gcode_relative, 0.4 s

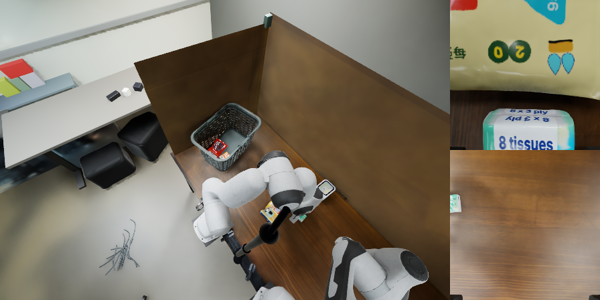R 333 -246 348, 1 -1 -100, 2 -100 1, 78. L 439 -1 28, -9 -11 -99, 99 13 -10, 72. Camera -80 52 1201, 29 43 -85, 83 -56 0

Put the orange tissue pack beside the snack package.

T2 G91 G1 X0.5 Y0.3 Z6.7 A0.1 B-0.1 C0.0 S78.0
